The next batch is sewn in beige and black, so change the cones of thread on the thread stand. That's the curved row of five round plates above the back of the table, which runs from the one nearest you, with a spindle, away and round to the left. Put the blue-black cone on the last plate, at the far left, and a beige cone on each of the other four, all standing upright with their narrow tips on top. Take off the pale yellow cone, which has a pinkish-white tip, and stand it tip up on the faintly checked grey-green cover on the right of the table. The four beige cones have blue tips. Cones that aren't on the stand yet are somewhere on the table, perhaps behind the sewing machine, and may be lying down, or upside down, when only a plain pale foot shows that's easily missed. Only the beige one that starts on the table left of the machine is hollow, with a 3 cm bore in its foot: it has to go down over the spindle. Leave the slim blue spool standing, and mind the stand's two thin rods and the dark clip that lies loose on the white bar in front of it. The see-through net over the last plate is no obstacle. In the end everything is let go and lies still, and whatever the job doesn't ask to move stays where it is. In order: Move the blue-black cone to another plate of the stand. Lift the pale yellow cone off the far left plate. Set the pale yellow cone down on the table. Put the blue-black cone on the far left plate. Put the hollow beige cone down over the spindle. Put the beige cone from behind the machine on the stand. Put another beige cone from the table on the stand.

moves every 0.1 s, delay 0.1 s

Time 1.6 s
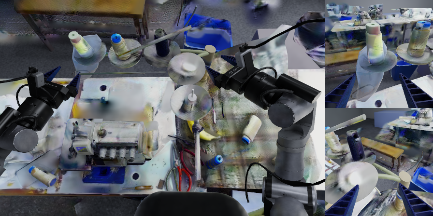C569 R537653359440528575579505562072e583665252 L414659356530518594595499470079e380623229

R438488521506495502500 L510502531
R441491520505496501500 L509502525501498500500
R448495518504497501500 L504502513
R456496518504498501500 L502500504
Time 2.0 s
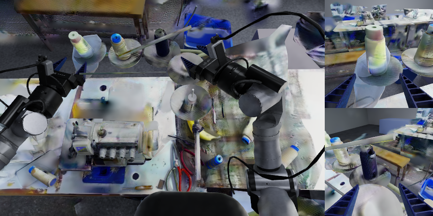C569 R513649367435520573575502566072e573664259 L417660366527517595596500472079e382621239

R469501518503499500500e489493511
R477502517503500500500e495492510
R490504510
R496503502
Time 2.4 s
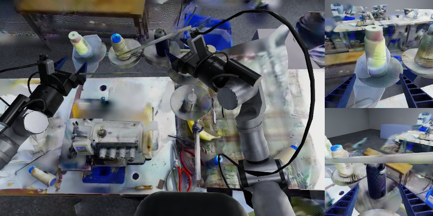C569 R504649372435517574575500566072e568662263 L417660366527517595596500472079e382621240

hold
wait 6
R491502509 L503503514
R483505518 L507505527
R479506520 L508504532
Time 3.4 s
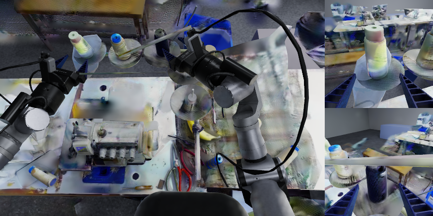C569 R501650375435517574575500566072e566660265 L418661370527517595596500472079e384623242

R481507520e493483515 L506503533
R485505517e498484513 L505503526
R491506514 L504502520
R496503509499501499488 L502502512500500500488
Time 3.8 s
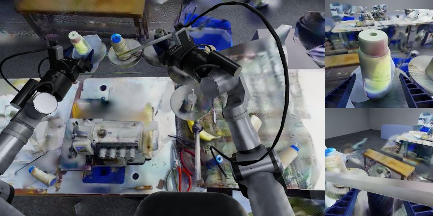C569 R493652382435517574575500566072e562655270 L420663382527517595596500472079e390630252

R497502504499501500488 L501500506500500500488
R499500501500500500460e507495502 L499499502500500500460
R501501500500500500460e510495502 L500500500500500500460
R503501501500500499460 L499500499500500500460
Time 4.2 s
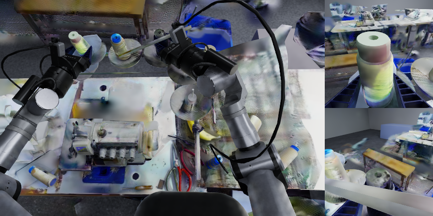C569 R492652383435517574575500566045e562653271 L421662384527517595596500472049e391631254

R501501500500500500460 L499501499500500500460
R501494501500500500460 L500495499500500500460
R501487501500500500460 L500489499500500500460
R501488501 L500478500
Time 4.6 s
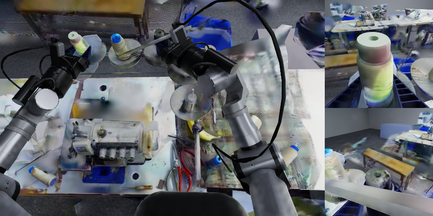C569 R492652383435518574575500566045e563652272 L421662384527518595596499473050e391629254

R502492501 L500471501
R502497500 L501480501
R502497500e506496501 L501492500
R502498501e506496501
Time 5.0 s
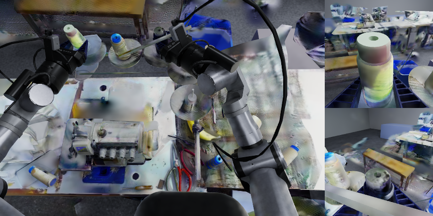C569 R492649383435517574575500566045e563651272 L421654384527517595596500472050e390622254

L499497500
L499497500
L500498500
hold
hold
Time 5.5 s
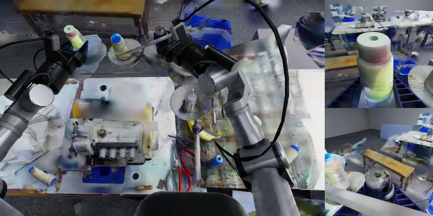C569 R492649383435517574575500566045e565651272 L421654384527517595596500472050e389621254

hold
hold
R510497503503502501490 L505488495496506502490
R519495506505503501490 L510478489493511504490
R526496507506504501490 L515462484494514508490
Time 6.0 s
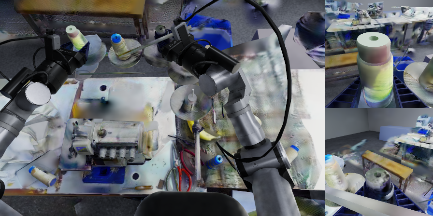C569 R496648385436514576576498565045e566651272 L423650381534524591593500464050e389617253

R528494508506504500490 L521460478493517511490
R531494508505505499490 L528460472495517513490
R533493509504505499490 L530462469498516515490
R536493508503505499490 L537467464498517516490
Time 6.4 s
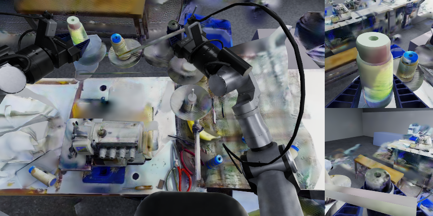C569 R507645388441508580580493560045e571652270 L434635370549539578581513443050e388606251

R539493509502505498490 L540469462498517516490
R541492506501504498490 L541476458498516516490
R543491504499504499490 L540481455498516517490
R547487495497503500490 L538490453497515517490
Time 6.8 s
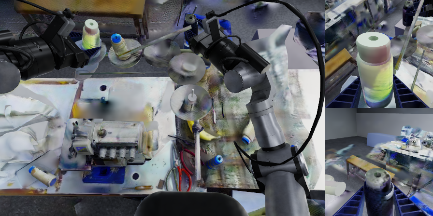C569 R524642392446509584583490554045e579650269 L450626353554555563561526425050e389597250

R547483486495501501490 L535494454498514516490
R535476467495497501490 L530499459498512514490
R521471450496494501490 L526501464498510513490
R497474443497491500490 L521502471499508510490e505500508
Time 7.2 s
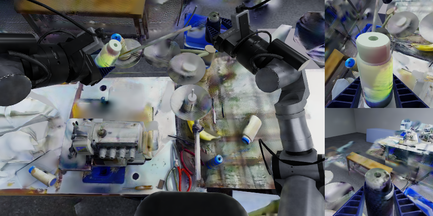C569 R538635382444514582582496557045e590647265 L461625339551568553544532416050e391593250

R480479442497489500490 L517501477500507508490e504502507
R459488453498488500490 L508503488500504504490
R449494466500490501490 L503502496
R449512483499492501490e480516506 L501500500
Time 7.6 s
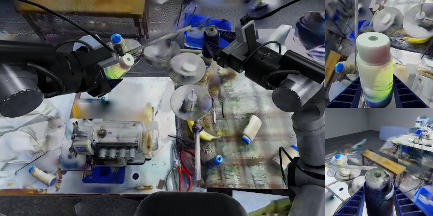C569 R525627360432516571572499569045e596648260 L467625331549573548534535413050e392593252

R457525496499494500490e476519506
R475532502
R490532502
R499529501
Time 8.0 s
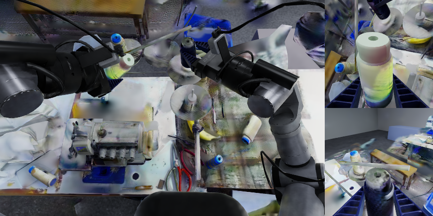C569 R514638359428516567568499573045e590654260 L467625331549572549534536413050e392593252

R500523500
R500512500
R499506499
hold
